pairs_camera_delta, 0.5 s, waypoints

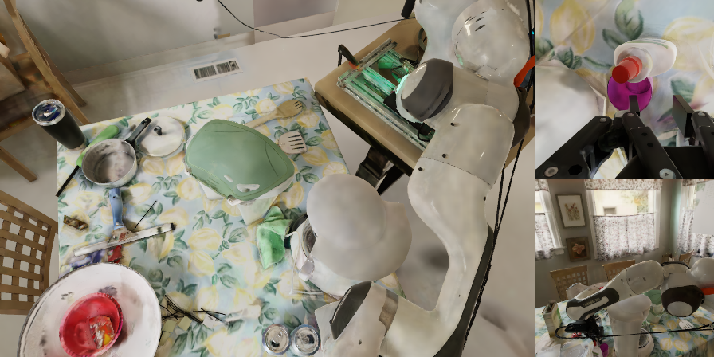R 173 359 801, 15 22 96, -42 90 -14, 37. Camera 962, 1 -46 -89

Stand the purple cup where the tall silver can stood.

position x=+1 y=+18 z=+38 rotation rx=+0.0 ry=+1.1 rz=+0.7 grip=+1
